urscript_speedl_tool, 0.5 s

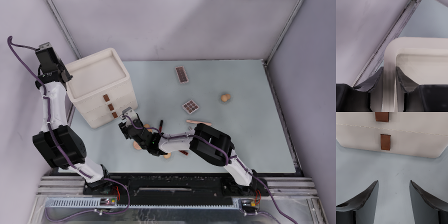R -215 862 451, -60 26 75, 78 1 62, 45. L -487 681 597, -46 54 71, 84 1 54, 16. Camera 949, -2 86 51, 100 2 0

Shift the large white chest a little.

speedl(in_tool([0.001, 0.000, 0.000, 0.00, 0.00, 0.00]), a=5) # right
rq_move(121) # right
speedl(in_tool([0.009, 0.004, 0.015, 0.03, 0.00, -0.02]), a=5) # left
rq_move(255) # left
